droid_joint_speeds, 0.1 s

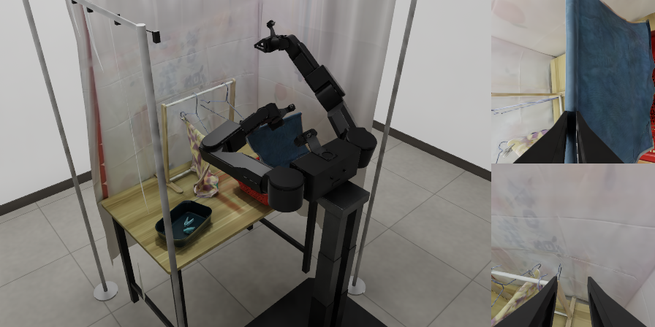R joints -101 31 48 -40 -68 10 53, 829 -330 637, 92 28 -27, 27 -96 -7, 31. L joints 89 -3 -76 91 52 -15 -66, 557 -183 378, 48 -55 -68, -78 8 -62, 9. Torso joints 80. Base. Camera -669 1066 1343, 62 -54 -56, -66 -75 0

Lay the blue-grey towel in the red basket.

[0.00, 0.00, 0.00, 0.00, 0.00, 0.00, 0.00, 0.68, -0.24, 0.00, -0.14, 0.00, -0.11, 0.06, 0.10, 1.00, 0.000, 0.000, 0.000, 0.00]
